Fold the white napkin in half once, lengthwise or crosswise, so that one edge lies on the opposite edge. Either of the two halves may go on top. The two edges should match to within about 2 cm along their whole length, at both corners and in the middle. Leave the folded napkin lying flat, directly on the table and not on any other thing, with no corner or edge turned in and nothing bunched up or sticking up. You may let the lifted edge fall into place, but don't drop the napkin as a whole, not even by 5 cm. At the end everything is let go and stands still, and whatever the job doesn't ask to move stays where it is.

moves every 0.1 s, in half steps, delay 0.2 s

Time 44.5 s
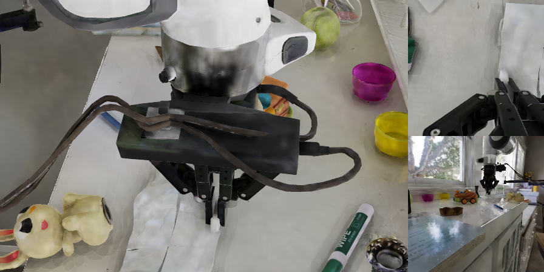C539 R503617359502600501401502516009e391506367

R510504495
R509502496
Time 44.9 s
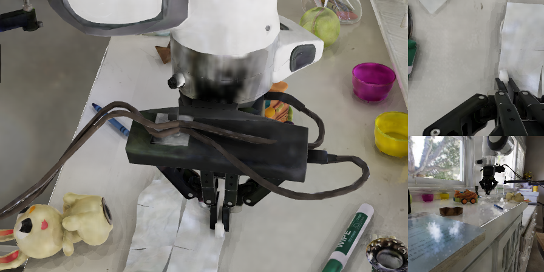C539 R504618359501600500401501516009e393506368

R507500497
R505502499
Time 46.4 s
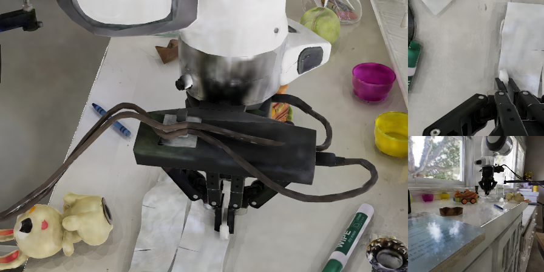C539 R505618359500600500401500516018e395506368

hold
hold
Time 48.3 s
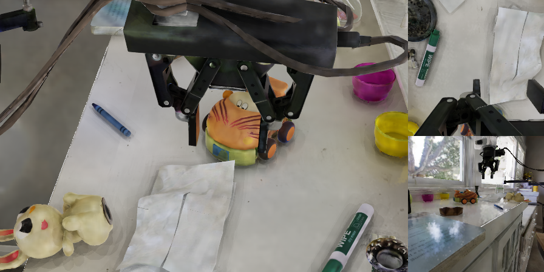C539 R505592359501600503401500515060e386506365

R499506495495504501500
R499506497
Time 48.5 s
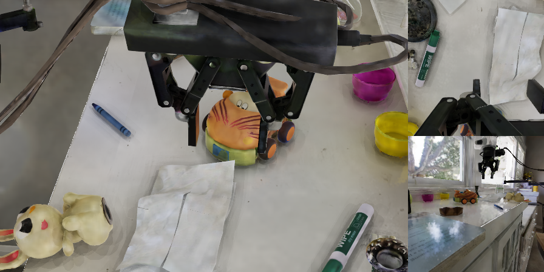C539 R505592359500600502401500515060e386506366

R499504497
R500504496
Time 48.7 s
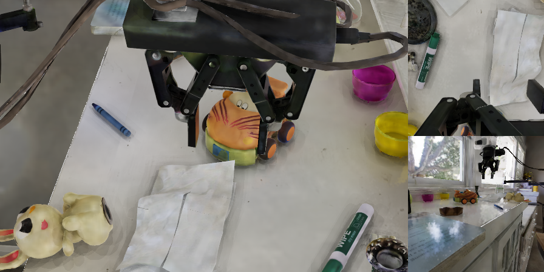C539 R505592359500600500401500516060e386506366

hold
hold
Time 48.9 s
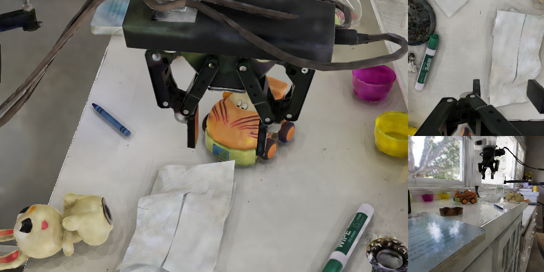C539 R505593359500600500401500516060e387506366

hold
hold
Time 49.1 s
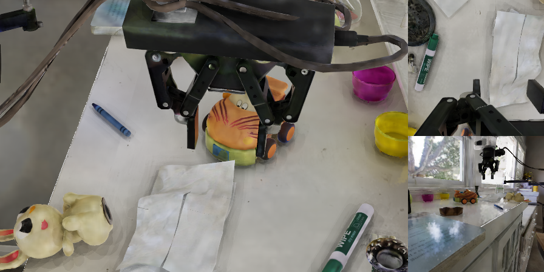C539 R505593359500600500401500516060e387506366

hold
hold
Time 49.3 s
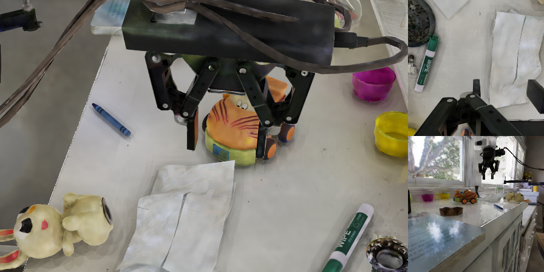C539 R504593358500600500401500517060e387506366

hold
hold
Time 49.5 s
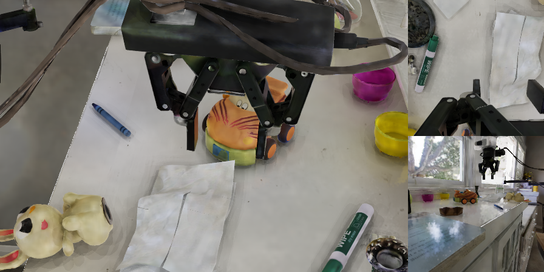C539 R504593358500600500401500517060e387506366

hold
hold
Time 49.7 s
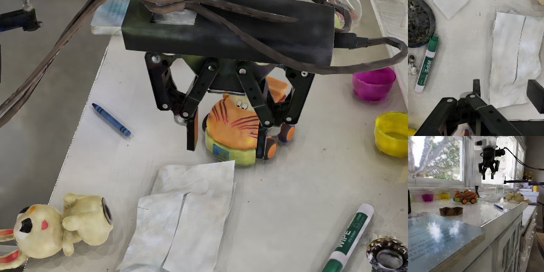C539 R504593358500600500401500517060e387506366

hold
hold
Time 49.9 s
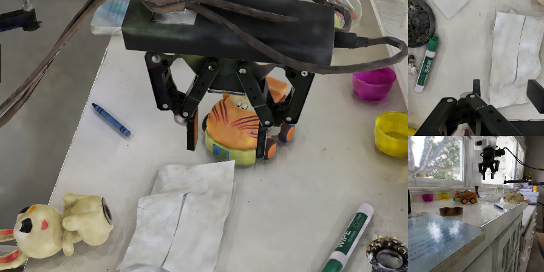C539 R504593358500600500401500517060e387506366

hold
hold
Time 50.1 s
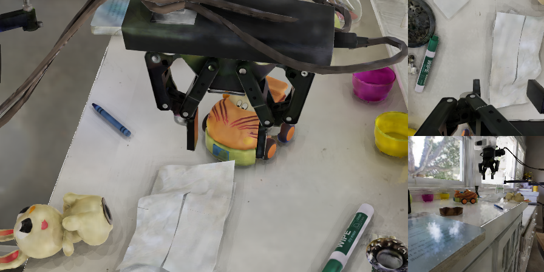C539 R504593358500600500401500517060e387506366

hold
hold
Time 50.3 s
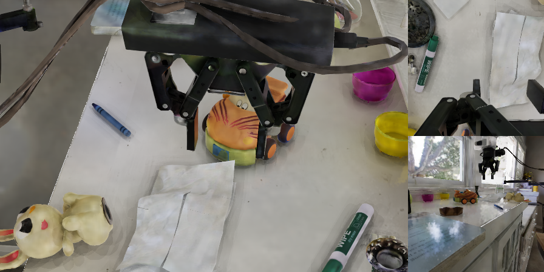C539 R504593358500600500401500517060e387506366

hold
hold
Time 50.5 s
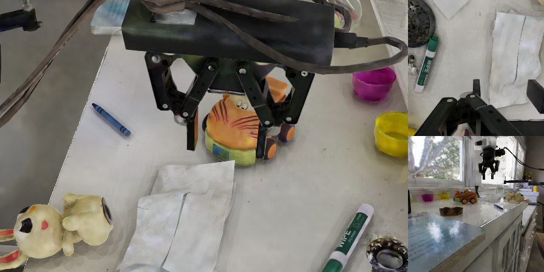C539 R504593358500600500401500517060e387506366

done
